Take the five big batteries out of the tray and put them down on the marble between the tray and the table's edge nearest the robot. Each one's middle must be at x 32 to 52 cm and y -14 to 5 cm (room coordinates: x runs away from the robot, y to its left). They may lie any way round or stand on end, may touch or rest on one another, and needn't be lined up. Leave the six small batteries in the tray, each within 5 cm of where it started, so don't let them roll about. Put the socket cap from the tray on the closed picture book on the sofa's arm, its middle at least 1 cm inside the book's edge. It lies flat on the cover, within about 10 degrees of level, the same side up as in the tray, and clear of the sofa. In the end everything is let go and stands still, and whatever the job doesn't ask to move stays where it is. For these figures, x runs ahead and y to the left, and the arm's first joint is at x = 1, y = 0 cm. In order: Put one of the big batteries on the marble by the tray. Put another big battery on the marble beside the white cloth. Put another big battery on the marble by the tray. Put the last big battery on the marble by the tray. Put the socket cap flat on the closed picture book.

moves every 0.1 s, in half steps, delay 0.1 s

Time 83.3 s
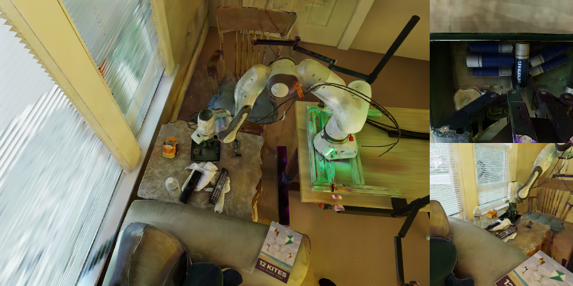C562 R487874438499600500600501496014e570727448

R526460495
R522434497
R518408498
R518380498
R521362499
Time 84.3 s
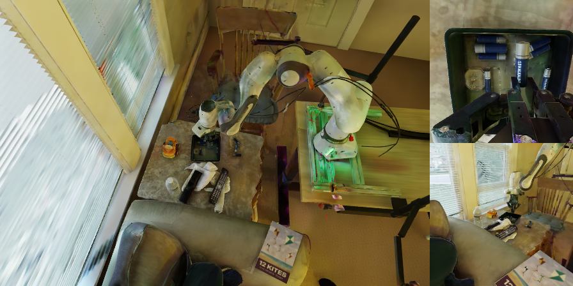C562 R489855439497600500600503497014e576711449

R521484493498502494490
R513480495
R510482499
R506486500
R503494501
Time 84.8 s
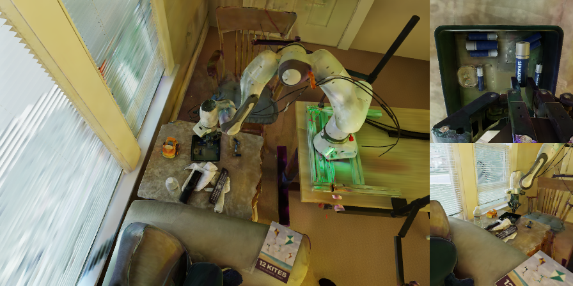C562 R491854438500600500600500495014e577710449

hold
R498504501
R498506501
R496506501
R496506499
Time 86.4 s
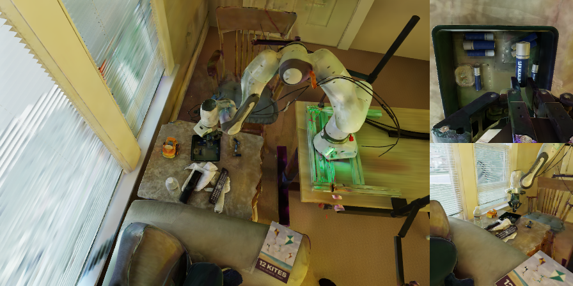C562 R492853438500600500600500496013e577708449

R494500500
R496500499
hold
hold
hold
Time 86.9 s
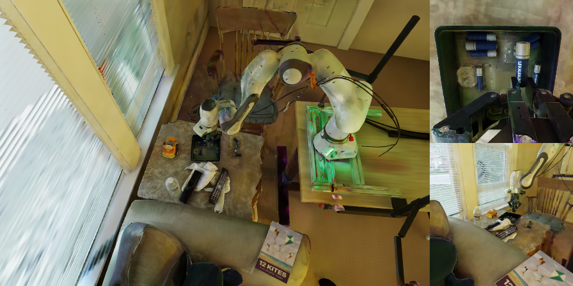C562 R492853438500600499600500496013e577709449

hold
R523500500
R545500501
R575500501
R602496507
R615488513
R624480516506500498490
R627474517508502499490
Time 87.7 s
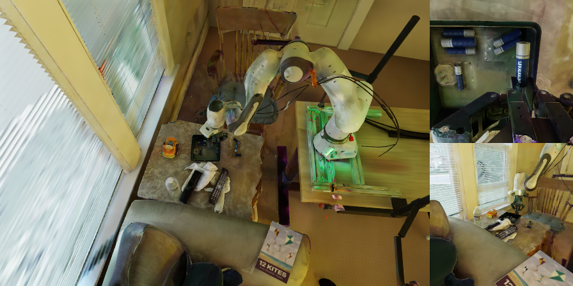C562 R502857436500600496600500497013e579706450

R628472515508502499490
R630472514508504499490
R629474512506504500490
R629476512506504500490
R625488511506504500490
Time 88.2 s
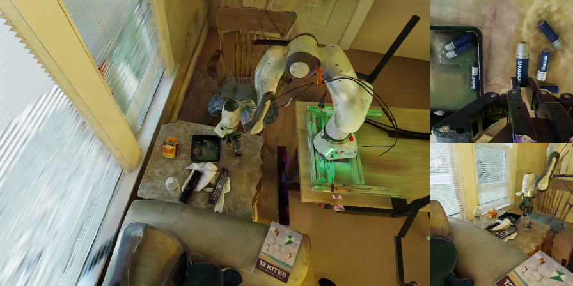C562 R520857438500600497600500498013e583699450

R622500508506504500490
R615508507506504500490
R592530502506504500490
R572546500504504501490
R548544498504504501490
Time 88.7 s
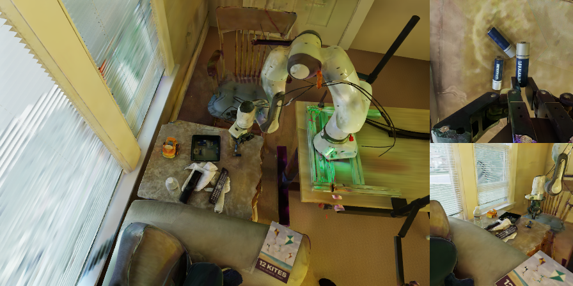C562 R538861440500600498600500498013e584697447

R530554496
R518560496
R508554499
R503546501
R501534502
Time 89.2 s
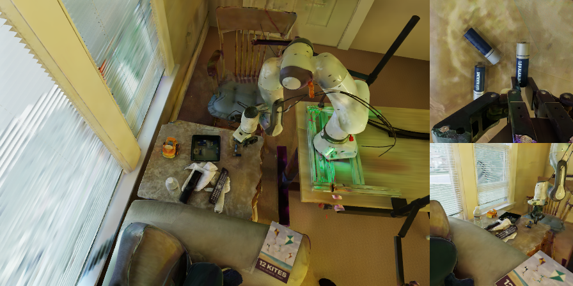C562 R543871439500600499600500498013e578704443

R499522503
R499512503
R501504502
hold
R504496501
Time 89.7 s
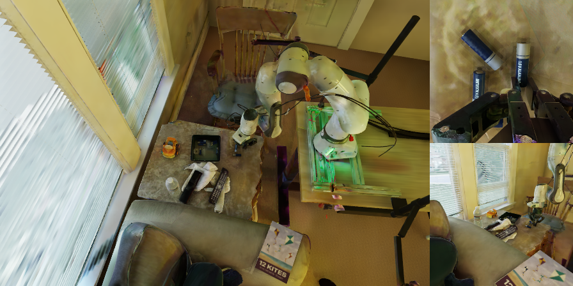C562 R543875439500600499600500498013e575708442

R504496501502504499514
R504496501502504499511
R504496501502506499511
R503496503
R503496501
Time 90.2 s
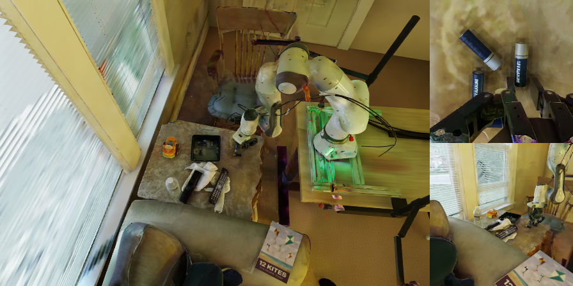C562 R543875439500600500600500497024e575708442

R500496500
R500496500
R500496500
R500496500
R500496500
R501496502
R507476502
R515456501
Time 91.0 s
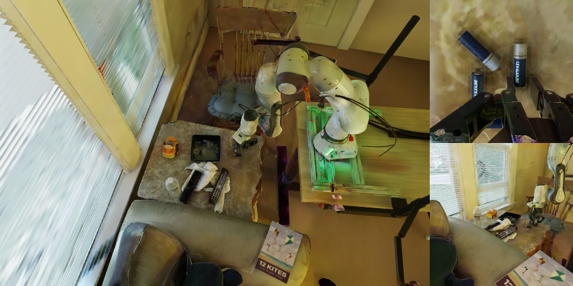C562 R543875439500600500600500496024e575707441

R504420501500498500538
R494388502499498498538
R467398507499498498534
R445416513499496496524
R436446516499494496514
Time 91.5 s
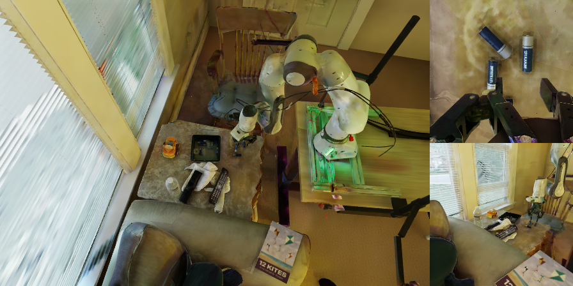C562 R538863439498600500600502495052e581699444

R426476511498494494500
R416498508496494495500
R408510505496494495500
R403520502494494496500
R401526501494494496500
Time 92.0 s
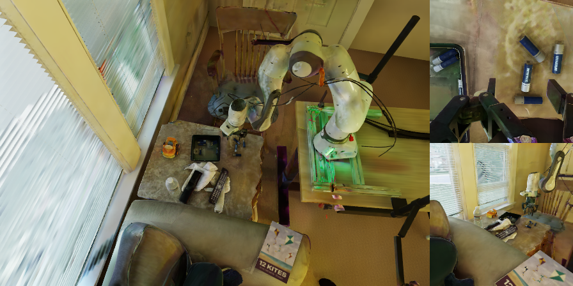C562 R523856443498600503600502497062e585696449

R399530502492496496500
R399530502492496496500
R397530502492496494500
R397530502492496494500
R394530501492496494500
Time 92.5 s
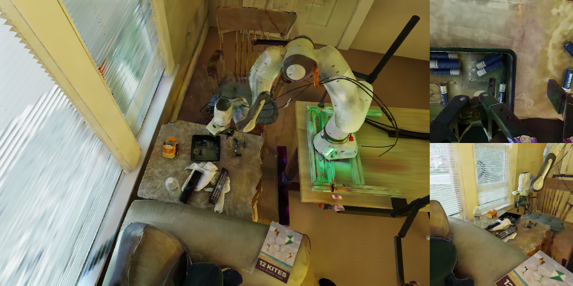C562 R505856444498600504600502498062e581704450

R398530500490496495500
R408532498490494495500
R424532495490494495500
R438530492490496497500
R448528491492496496500
